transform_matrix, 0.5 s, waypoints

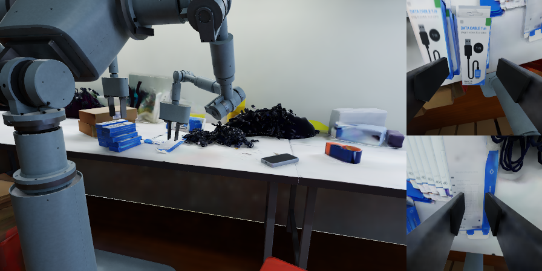R 460 -72 45, 2 12 -99, -6 -99 -12, 32. L 363 169 169, 1 0 -100, -33 -95 0, 78. Camera -647 -542 382, 93 26 -26, 27 -96 0
right matrix: 0.998 -0.060 0.020 0.460 -0.062 -0.991 0.116 -0.072 0.013 -0.117 -0.993 0.045; gripper: 0.032
left matrix: 0.945 -0.327 0.009 0.363 -0.327 -0.945 -0.004 0.169 0.010 0.001 -1.000 0.169; gripper: 0.078

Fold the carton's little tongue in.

right matrix: 0.998 -0.058 0.020 0.460 -0.060 -0.991 0.117 -0.072 0.013 -0.118 -0.993 0.045
left matrix: 0.946 -0.325 0.009 0.363 -0.325 -0.946 -0.003 0.170 0.010 0.000 -1.000 0.179; gripper: 0.080
